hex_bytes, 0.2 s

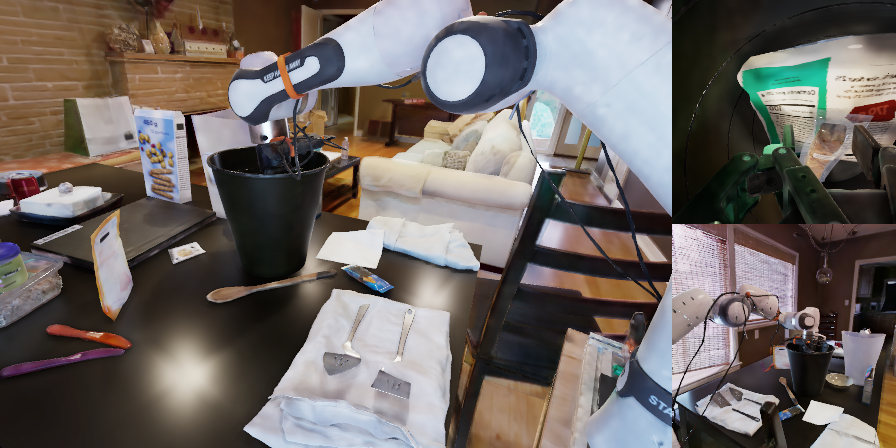R -115 333 813, 16 99 -4, -73 9 -68, 47. Camera 479, 2 41 91, 100 -4 0

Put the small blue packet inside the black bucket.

8A57BA5B47F87E380178E
